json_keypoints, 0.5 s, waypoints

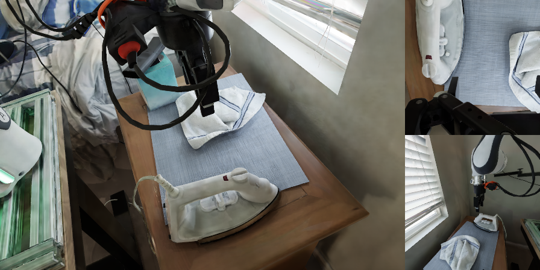R 391 -151 239, 1 3 -100, 10 99 3, 87. Camera 285 -491 534, 18 65 -74, 90 -41 -14
{"arm": {"points": [389.4, -154.4, 358.4, 385.3, -204.0, 236.9, 396.3, -97.7, 240.1]}}

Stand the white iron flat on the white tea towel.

{"arm": {"points": [360.6, -256.6, 311.9, 350.3, -308.1, 191.5, 370.3, -203.0, 192.4]}}
